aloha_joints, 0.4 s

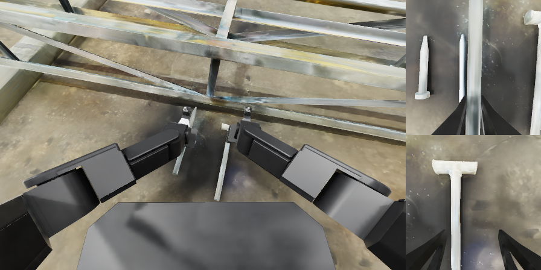R joints -28 14 57 -66 -53 -52 44, 566 -146 119, 32 -8 -94, -23 -97 1, 67. L joints 30 -15 -66 69 48 37 -46, 562 76 129, 37 -8 -93, -20 -98 0, 18. Torso joints 326. Base. Camera 218 23 764, 50 -2 -87, -1 -100 2
[0.521, -0.254, -1.144, 1.206, 0.838, 0.639, -0.808, 0.18, -0.490, 0.246, 0.997, -1.153, -0.932, -0.916, 0.775, 0.67, 0.326, 0.000, 0.000, 0.000]

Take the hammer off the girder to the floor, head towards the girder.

[0.495, -0.081, -1.144, 0.953, 0.842, 0.577, -0.655, 0.00, -0.440, 0.476, 0.982, -1.461, -0.891, -0.970, 0.906, 0.77, 0.326, 0.000, 0.000, 0.000]
